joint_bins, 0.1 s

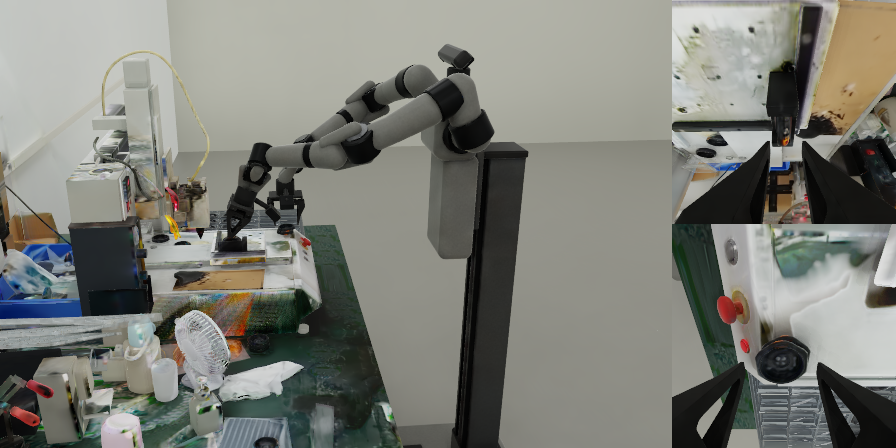R joints -49 61 -63 -102 -10 29 -63, 429 -275 188, -1 0 -100, 100 0 -1, 67. L joints -62 0 -57 -50 -70 -41 -53, 588 -40 248, 38 1 -92, 0 100 1, 30. Camera 496 1797 933, -10 -93 -34, -99 11 0

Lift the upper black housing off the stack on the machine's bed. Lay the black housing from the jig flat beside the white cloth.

130 127 128 130 127 127 129 193 129 127 128 129 126 128 129 83
